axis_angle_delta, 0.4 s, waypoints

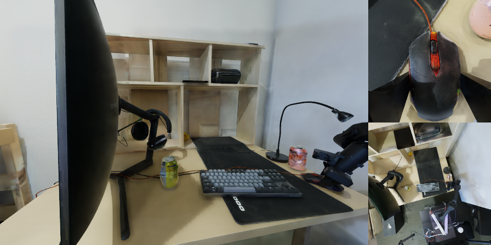R 435 -262 20, 35 22 -91, 53 -85 0, 60. Camera 77 381 343, 98 -14 -16, -14 -99 0

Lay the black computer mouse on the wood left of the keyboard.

position: -4.7 0.3 3.7; rotation: -0.01 -0.27 -0.96 19.7; gripper: 5.5
